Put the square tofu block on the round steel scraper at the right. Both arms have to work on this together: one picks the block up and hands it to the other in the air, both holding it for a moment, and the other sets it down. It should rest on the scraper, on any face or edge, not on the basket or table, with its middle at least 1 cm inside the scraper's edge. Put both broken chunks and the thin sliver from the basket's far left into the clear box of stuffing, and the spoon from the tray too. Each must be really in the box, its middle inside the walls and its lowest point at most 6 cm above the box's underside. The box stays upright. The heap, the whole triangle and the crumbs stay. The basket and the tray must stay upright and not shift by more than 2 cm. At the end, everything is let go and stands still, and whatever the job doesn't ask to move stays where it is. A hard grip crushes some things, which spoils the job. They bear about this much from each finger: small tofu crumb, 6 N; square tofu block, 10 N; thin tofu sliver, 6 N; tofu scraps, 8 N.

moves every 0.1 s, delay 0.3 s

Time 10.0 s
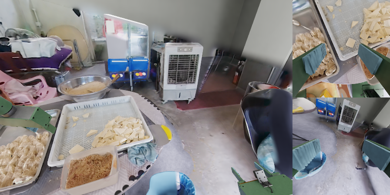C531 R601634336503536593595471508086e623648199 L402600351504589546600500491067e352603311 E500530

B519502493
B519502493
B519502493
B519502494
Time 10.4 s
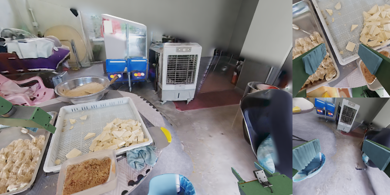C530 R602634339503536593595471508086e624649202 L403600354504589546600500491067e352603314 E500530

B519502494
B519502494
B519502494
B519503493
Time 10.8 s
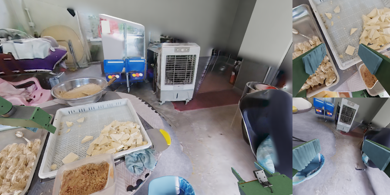C531 R603632332503536593595471508086e626647195 L404598347504589546600500492067e354601306 E500530

B519503493
B520503493
B520502494
B515501496
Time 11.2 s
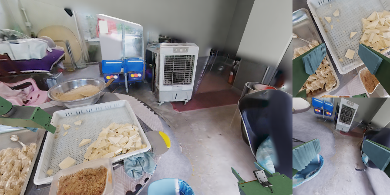C531 R604637339502536593595471509086e627652202 L405604353504589546600500492067e355606312 E500530

B509500497
hold
hold
hold
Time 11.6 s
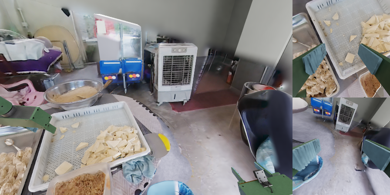C531 R602631334503536593595471508086e624645197 L403597349504589546600500491067e352600309 E500530

hold
L503503500499502501500e498498500
L512511500496507503500e494492500
L520522498492512505500e489485500
L523534494487515506500e485480499
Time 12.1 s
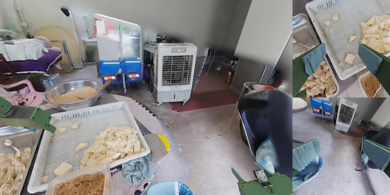C530 R602630336504536593595471507086e623644199 L403596353505589546600500490067e353599314 E500530

L522544488484516507500e483476498
L516551482482514506500e482474497
L508551479482510504500e483476495
L501547477483507504500e486479495
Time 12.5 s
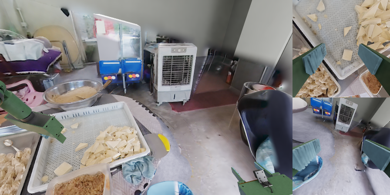C530 R602630336504536593595471507086e623644199 L413608351505595531595505470067e348592313 E500530

L497538479486504503500e489483496
L497522487492502501500e493490497
L498509496e497496498
hold
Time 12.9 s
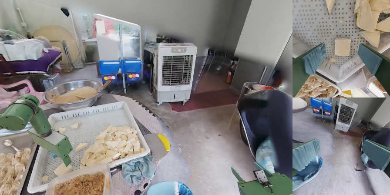C530 R602630336504536593595471507086e623644199 L416629342501600505590501456067e342583312 E500530

hold
hold
hold
L500508500e499504498
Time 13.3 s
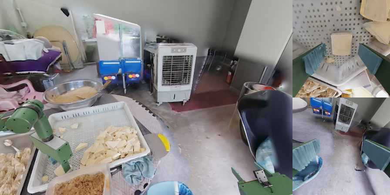C530 R602630336504536593595471507086e623644199 L415633340500600500589500455067e340581311 E500530

L499523500e499511495
L499526500500499500500e498513494
L499513499e499507497
L500503499
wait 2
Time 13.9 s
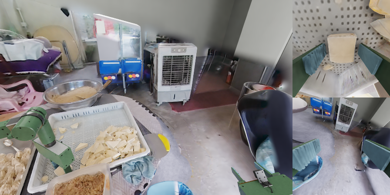C530 R602630336504536593595471507086e623644199 L415640340500600500589500455067e340584310 E500530

hold
L500500500500500500478
L500500500500500500478
L500500500500500500492
hold
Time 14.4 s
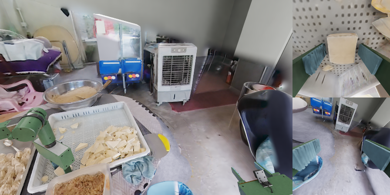C530 R602630336504536593595471507086e623644199 L415641340500600500589500455067e339585310 E500530

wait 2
R495497501500498501500 L500494501
R491494502500496502500 L500488501
R489492503501496502500 L501485501e507512502
R489492504501496501500 L501485501e509519501
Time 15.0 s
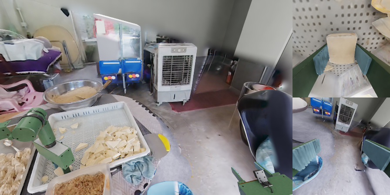C530 R602629336503536593595471508086e624644200 L415641340500600500589500455048e340585310 E500530

R491494503500496501500 L502488500
R477484506501491504500 L510475504498499493500
R462475510502486506500e514505538 L517460509496497487500e504495505
R457471512502484506500 L521461513496497484500e505499505
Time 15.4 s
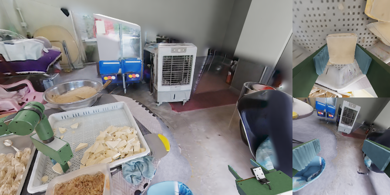C530 R598626338497535594595473513086e627645204 L415635340500600500590500456048e342587311 E500530

R457471512502483507500 L525468513495497482500
R458470512502483507500 L525470513495497482500
R458470512502484507500 L525470514495497482500
R457470512503484507500 L525470514495497482500
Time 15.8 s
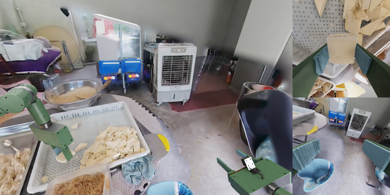C530 R582616342475532591593481532086e632646219 L422621344519598494589480460048e343586312 E500530

R457470511503484507500 L524470513495497482500
R457471511502484507500 L525470513495497482500
R458470511502484507500 L524470513495497482500
R458470511502484507500 L524470513495497482500
